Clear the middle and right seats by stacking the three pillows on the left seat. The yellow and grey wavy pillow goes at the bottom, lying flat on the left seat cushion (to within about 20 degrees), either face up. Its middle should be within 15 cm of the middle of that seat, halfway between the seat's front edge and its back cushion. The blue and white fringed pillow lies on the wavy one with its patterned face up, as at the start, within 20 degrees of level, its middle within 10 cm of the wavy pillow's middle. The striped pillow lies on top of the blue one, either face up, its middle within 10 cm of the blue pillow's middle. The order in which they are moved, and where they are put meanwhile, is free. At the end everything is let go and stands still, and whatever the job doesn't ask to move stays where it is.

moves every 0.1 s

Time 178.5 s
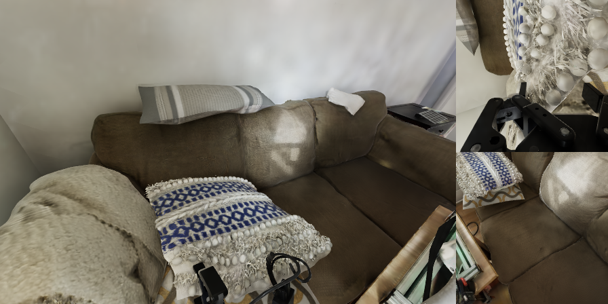C535 R486618296452539579504591458079e590505279

R495497494
R495497494
R496497495
R498499497
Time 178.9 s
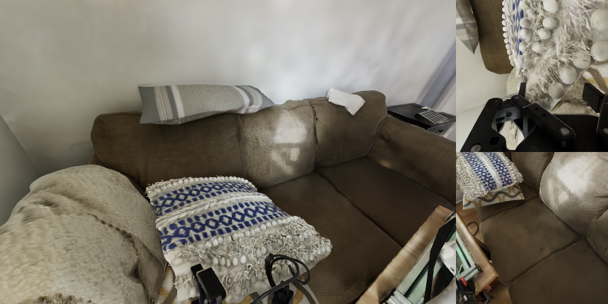C535 R485618294452539578504590457080e590505279

hold
hold
hold
hold
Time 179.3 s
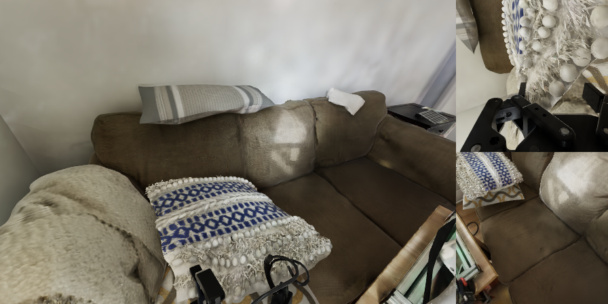C535 R484618294452539578503590457080e590506279

hold
hold
hold
hold
